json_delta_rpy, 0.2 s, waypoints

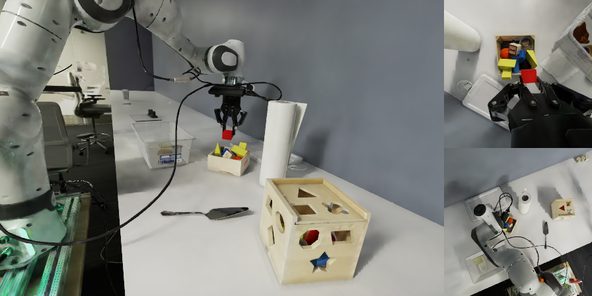R 640 151 128, -7 -6 -100, -66 75 0, 39. Camera 210 -636 350, 43 85 -31, 90 -44 5

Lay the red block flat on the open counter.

{"arm": {"position": {"x": -20.7, "y": -30.1, "z": 73.7}, "rotation": {"roll": 0.0, "pitch": 0.0, "yaw": 0.2}, "grip": 0.00}}
